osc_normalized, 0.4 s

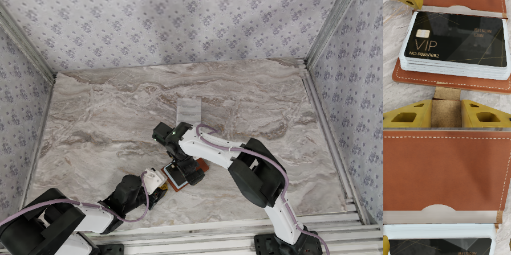R 267 -2 32, -2 -2 -100, -84 -54 3, 92. L 220 86 14, 50 -61 -61, -77 -64 1, 20. Camera -40 -20 913, 47 -1 -88, -6 -100 -2

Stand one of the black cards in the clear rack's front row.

[0.001, 0.001, 0.001, -0.005, 0.002, 0.003, -1.00, 0.000, 0.000, 0.000, 0.000, 0.000, 0.000, 0.63]
